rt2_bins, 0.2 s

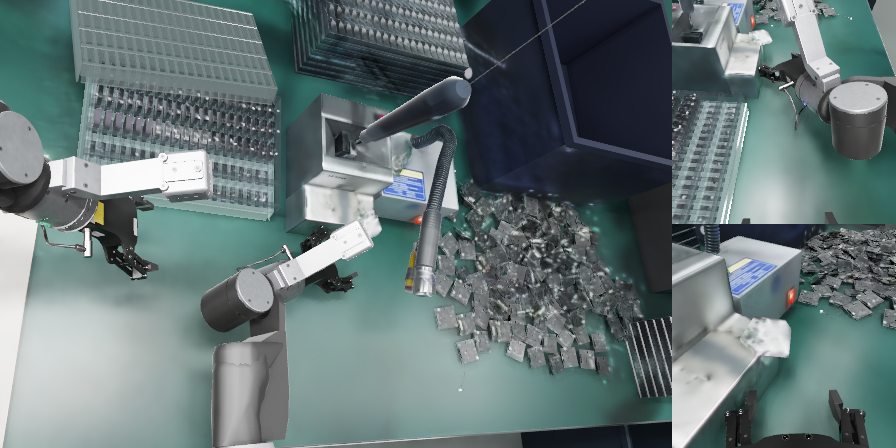R 543 -211 45, 71 -55 -43, -60 -80 2, 68. L 377 68 142, 33 -55 -77, -86 -51 0, 70. Camera 123 88 860, 48 -28 -83, 35 -81 47

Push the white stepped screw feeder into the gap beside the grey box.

0 131 129 127 128 127 128 0 128 128 128 128 128 128 0
